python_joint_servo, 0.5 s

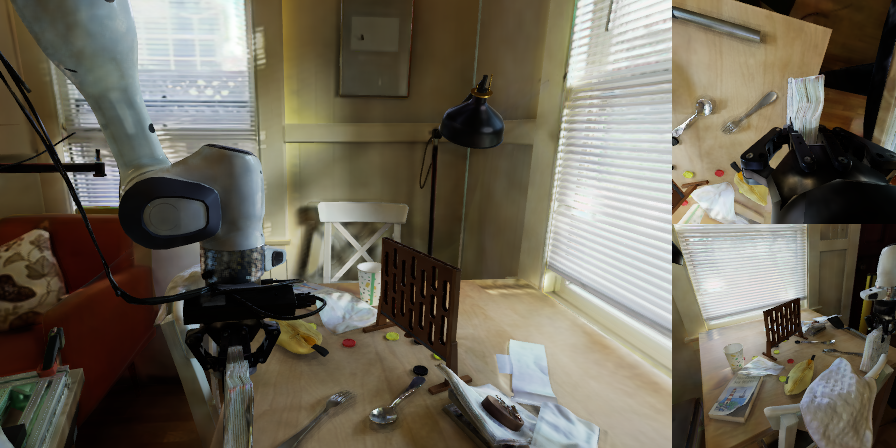R joints -4 -2 8 -165 0 162 -79, 338 24 127, -3 0 -100, -99 12 3, 27. Camera 268 -519 494, 39 89 -23, 92 -39 1
arm.servo_j([-0.076, -0.033, 0.143, -2.888, 0.006, 2.828, -1.371])
arm.gripper.move(0.027)

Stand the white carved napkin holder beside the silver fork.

arm.servo_j([-0.085, -0.034, 0.142, -2.906, -0.056, 2.872, -1.332])
arm.gripper.move(0.000)
